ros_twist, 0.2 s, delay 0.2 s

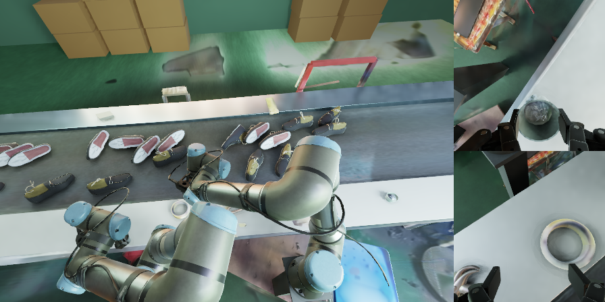R 340 167 77, -37 21 -91, 55 83 -4, 88. L 200 472 81, 0 -1 -100, 81 58 0, 52. Camera -69 3 978, 63 -2 -78, -8 -100 -3

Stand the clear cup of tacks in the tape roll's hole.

right_twist: {linear: {x: -0.040, y: -0.303, z: 0.002}, angular: {x: -0.46, y: -0.57, z: -0.73}}
right_gripper: {position: 0.088}
left_twist: {linear: {x: 0.000, y: 0.000, z: 0.000}, angular: {x: 0.00, y: 0.00, z: 0.00}}
left_gripper: {position: 0.012}
